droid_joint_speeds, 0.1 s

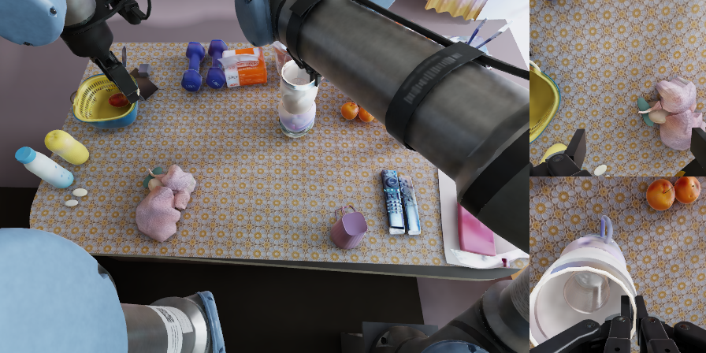R joints -58 -109 -83 -83 87 57, 582 -89 226, -6 -10 -99, -43 -90 12, 6. L joints -70 -90 -99 -81 90 64, 499 317 282, 0 0 -100, -71 -70 0, 87. Camera 79 -8 753, 43 5 -90, 4 -100 -3

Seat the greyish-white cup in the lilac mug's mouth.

[0.00, 0.00, 0.02, -0.02, 0.00, 0.00, 0.75, 0.00, 0.00, 0.00, 0.00, 0.00, 0.00, 0.00]
